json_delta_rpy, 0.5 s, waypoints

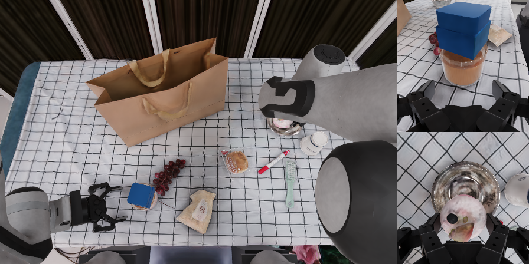R 496 -333 100, 1 -3 -100, -74 -68 1, 67. L 214 214 40, 23 -83 -50, -96 -26 -1, 85. Camera 131 -28 860, 37 -1 -93, -1 -100 0

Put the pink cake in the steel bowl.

{"right": {"position": {"x": 12.2, "y": -16.4, "z": 1.0}, "rotation": {"roll": 2.1, "pitch": 0.6, "yaw": -1.3}, "grip": 0.31}, "left": {"position": {"x": 0.1, "y": 0.0, "z": 0.1}, "rotation": {"roll": 0.0, "pitch": 0.0, "yaw": 0.1}, "grip": 1.00}}
